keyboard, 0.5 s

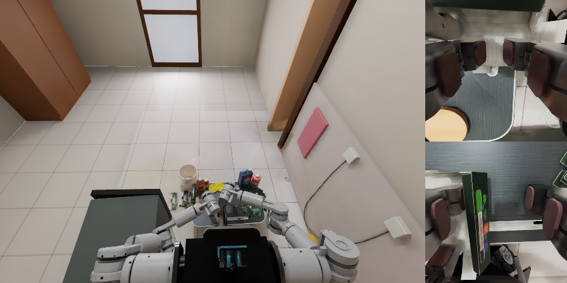R 151 1533 573, 4 100 0, 100 -4 1, 101. L 68 1524 496, 19 98 1, 4 0 -100, 37. Camera 1549, 1 76 65, 100 -2 0

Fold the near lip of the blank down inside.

R> x1 L> d4 r3 s16
